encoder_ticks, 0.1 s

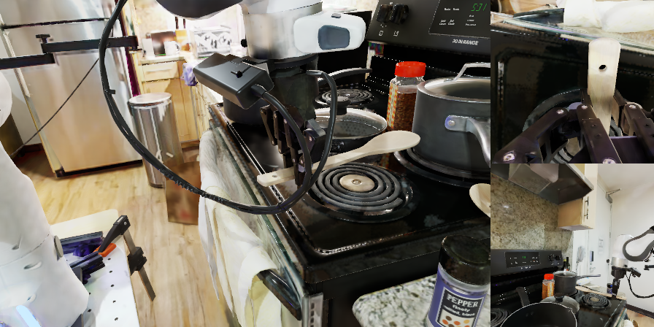R joints -4 -22 -17 -154 -4 139 -16, 393 -132 114, 10 3 -99, 1 100 3, 24. Camera 161 -477 333, 36 82 -44, 90 -44 -7
2008,1800,1852,293,2007,3630,1869,24

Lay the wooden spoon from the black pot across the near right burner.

2007,1857,1842,274,1999,3704,1858,0
